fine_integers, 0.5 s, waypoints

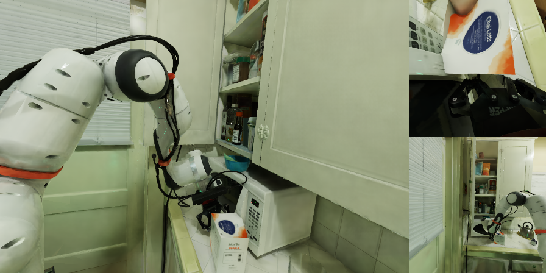R 557 -37 38, 4 -51 -86, -73 57 -37, 55. Camera 53 -404 503, 71 69 -13, 70 -71 7
55655,-3736,3776,11588,-26195,7493,5524

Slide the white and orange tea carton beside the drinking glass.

49340,-11912,4211,11076,-26454,7496,5463
